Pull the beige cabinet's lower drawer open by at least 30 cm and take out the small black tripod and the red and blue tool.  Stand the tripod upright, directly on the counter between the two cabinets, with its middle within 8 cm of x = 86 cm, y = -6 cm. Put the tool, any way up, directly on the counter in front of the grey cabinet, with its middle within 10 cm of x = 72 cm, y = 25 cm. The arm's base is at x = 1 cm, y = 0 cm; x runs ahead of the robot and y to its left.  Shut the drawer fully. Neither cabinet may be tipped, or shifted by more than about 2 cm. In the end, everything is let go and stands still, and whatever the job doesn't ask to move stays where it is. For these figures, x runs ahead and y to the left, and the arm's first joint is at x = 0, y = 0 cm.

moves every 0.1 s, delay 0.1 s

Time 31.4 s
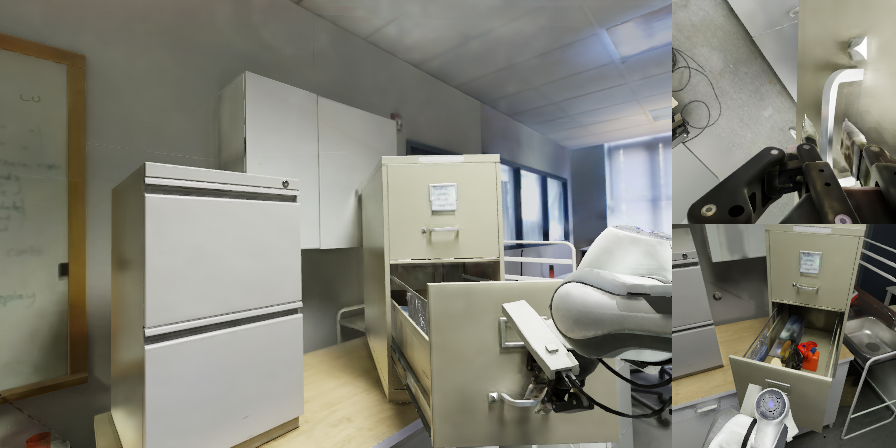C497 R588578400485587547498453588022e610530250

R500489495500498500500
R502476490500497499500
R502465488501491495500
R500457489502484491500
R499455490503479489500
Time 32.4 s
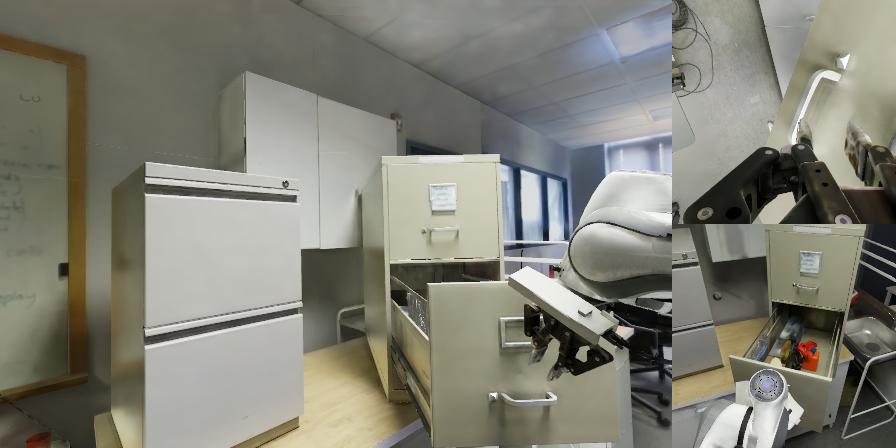C497 R589557394487589544458455579029e618528251

R497444503500474486518
R496442504500474486511
R496440505500474486520
R495440505500474486511
R495440505500474486521
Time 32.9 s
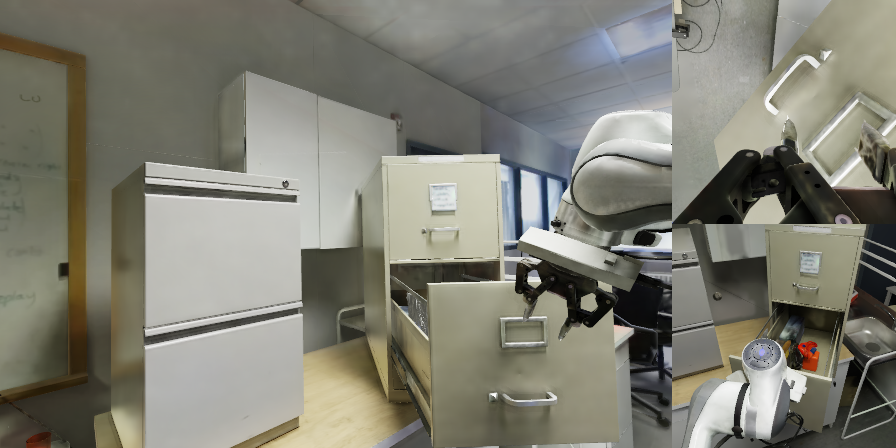C497 R589538394489590542429464560057e623521258

R495440505500474486512
R494442511500473486520
R494444515500473486513
R493456528500475486514
R492466539500477487508
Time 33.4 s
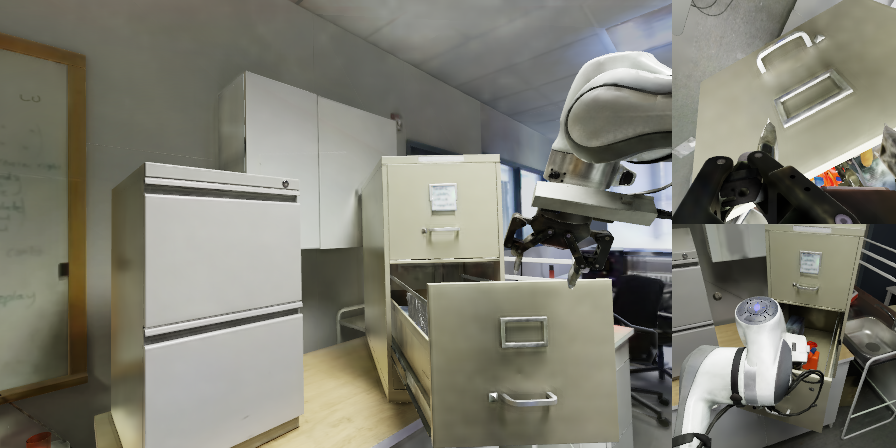C497 R590519398492591540409477535079e626512269

R491476539500481489500
R490485543499483491500
R490490546500485492500
R490493549501485493500
R490493539502488495500
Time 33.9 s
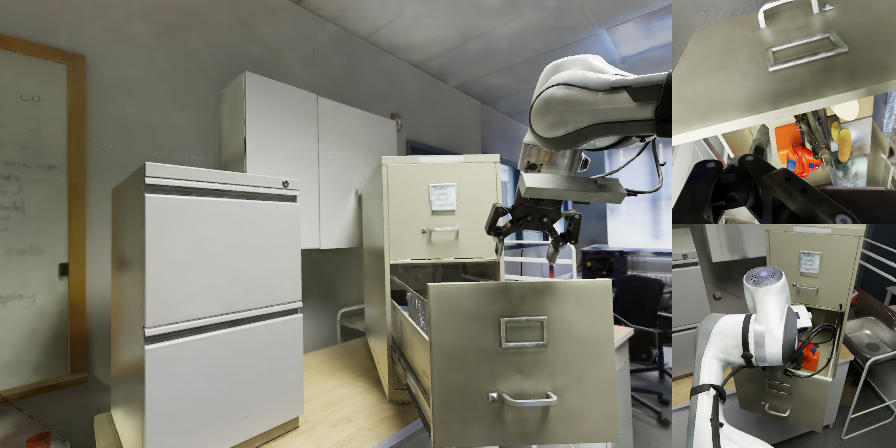C497 R589516413495593537402488517083e625503283

R490493540502489495500
R490492542503488495500
R490491545503487495500
R490492538503489496500
R490492536502490496500
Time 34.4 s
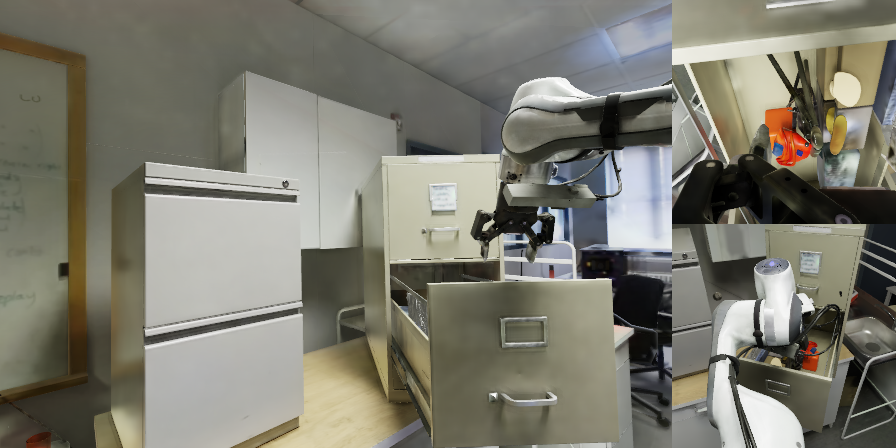C497 R589518427497593537400494506083e623499295

R490492532503491497500
R490490528503491497500
R491490525503492498500
R491490521503493498500
R492490518503494498500
